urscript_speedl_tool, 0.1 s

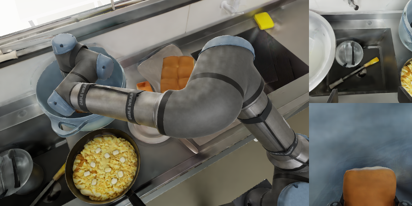R -311 732 438, -10 99 -13, 93 14 33, 59. L -462 366 10, -21 88 42, 89 -1 46, 88. Camera 798, 0 86 52, 100 0 0

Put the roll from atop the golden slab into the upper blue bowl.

speedl(in_tool([-0.001, -0.003, 0.013, 0.00, 0.00, 0.00]), a=5) # right
rq_move(86) # right
speedl(in_tool([0.000, 0.000, 0.000, 0.00, 0.00, 0.00]), a=5) # left
rq_move(0) # left
